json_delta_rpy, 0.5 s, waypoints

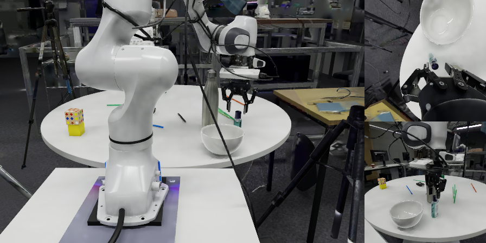R 398 -346 120, -2 2 -100, 35 94 1, 56. Camera -728 -139 478, 94 1 -34, 1 -100 0

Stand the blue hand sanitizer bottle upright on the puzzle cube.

{"arm": {"position": {"x": 0.2, "y": -3.5, "z": -12.3}, "rotation": {"roll": -1.4, "pitch": -0.9, "yaw": -0.1}}}
